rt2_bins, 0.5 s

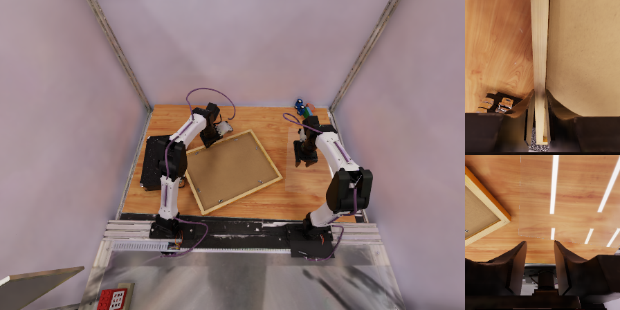R 285 -287 121, 16 1 -99, 0 -100 -1, 42. L 419 170 78, 14 -8 -99, -89 -45 -9, 15. Camera -167 14 959, 51 2 -86, 1 -100 -2

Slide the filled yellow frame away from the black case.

0 128 128 128 128 128 128 139 128 113 128 125 122 106 255
